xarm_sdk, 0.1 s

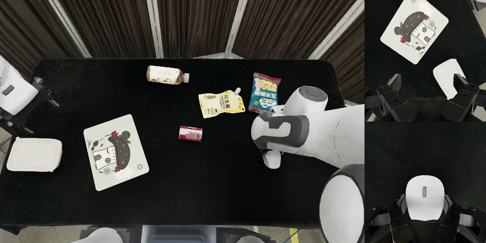R 363 -341 35, -23 -3 -97, 15 -99 0, 58. L 357 377 306, -3 2 -100, -88 48 3, 85. Camera 148 -11 845, 37 2 -93, 5 -100 0
right.set_servo_cartesian([363.1, -341.0, 35.2, -179.7, 13.7, 8.7])
right.set_gripper_position(580)
left.set_servo_cartesian([357.1, 377.0, 306.2, 178.0, 0.2, -118.6])
left.set_gripper_position(849)

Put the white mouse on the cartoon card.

right.set_servo_cartesian([358.2, -303.7, 92.6, -179.8, 14.2, 0.3])
right.set_gripper_position(180)
left.set_servo_cartesian([357.1, 377.1, 306.2, 178.0, 0.1, -118.5])
